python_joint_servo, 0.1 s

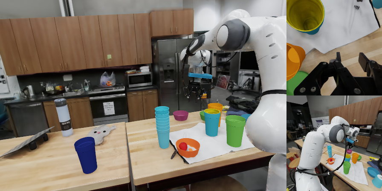R joints -16 24 3 -88 11 96 6, 600 -89 189, -23 27 -93, 39 91 16, 43. Camera -215 454 491, 94 -24 -24, -27 -96 -9
arm.servo_j([-0.277, 0.425, 0.051, -1.529, 0.191, 1.683, 0.099])
arm.gripper.move(0.043)

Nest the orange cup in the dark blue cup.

arm.servo_j([-0.303, 0.371, 0.039, -1.616, 0.166, 1.776, -0.019])
